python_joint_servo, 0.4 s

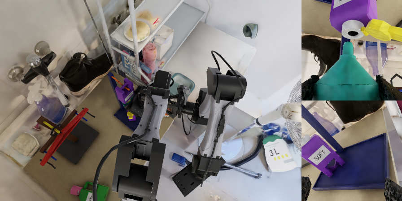R joints -44 137 30 62 -78 -9, 311 -221 147, 78 60 -17, 41 -70 -58, 81. L joints -48 116 82 -42 -42 107, 367 -81 253, 61 33 -73, -50 87 -3, 61. Camera 71 30 987, 32 -23 -92, -58 -81 0
right.servo_j([-0.774, 2.398, 0.524, 1.074, -1.362, -0.157])
right.gripper.move(0.081)
left.servo_j([-0.833, 2.024, 1.423, -0.739, -0.733, 1.865])
left.gripper.move(0.061)

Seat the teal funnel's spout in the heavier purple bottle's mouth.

right.servo_j([-0.774, 2.398, 0.524, 1.082, -1.362, -0.157])
left.servo_j([-0.833, 2.027, 1.422, -0.742, -0.759, 1.866])
left.gripper.move(0.021)
